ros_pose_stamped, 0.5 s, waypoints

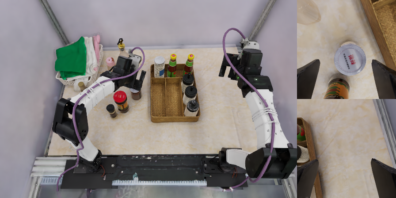R 359 -340 267, 82 -18 -54, -21 -98 0, 87. L 398 130 131, 62 -26 -74, -40 -92 -1, 88. Camera -175 13 952, 50 4 -87, 1 -100 -4
right_pose: {position: {x: 0.3589, y: -0.3402, z: 0.2671}, orientation: {x: 0.872, y: -0.093, z: 0.477, w: 0.053}}
right_gripper: {position: 0.0872}
left_pose: {position: {x: 0.3981, y: 0.1296, z: 0.1313}, orientation: {x: 0.913, y: -0.193, z: 0.353, w: 0.068}}
left_gripper: {position: 0.0884}

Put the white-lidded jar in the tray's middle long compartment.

right_pose: {position: {x: 0.3271, y: -0.3784, z: 0.2251}, orientation: {x: 0.887, y: -0.091, z: 0.449, w: 0.050}}
right_gripper: {position: 0.0883}
left_pose: {position: {x: 0.4041, y: 0.1196, z: 0.1353}, orientation: {x: 0.906, y: -0.197, z: 0.367, w: 0.077}}
